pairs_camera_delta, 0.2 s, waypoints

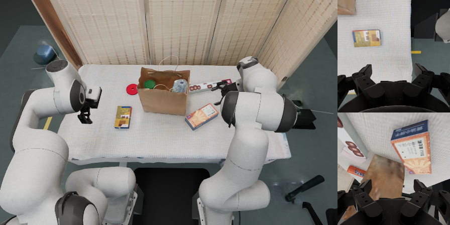R 271 -93 1166, -77 29 57, 12 94 -32, 85. L -361 6 915, 1 48 87, -5 87 -48, 85. Camera 1114, 0 -50 -86

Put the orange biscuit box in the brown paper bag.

R: position x=+29 y=+21 z=+26 rotation rx=-6.5 ry=-1.2 rz=+9.5 grip=-1 | L: position x=+0 y=+0 z=+0
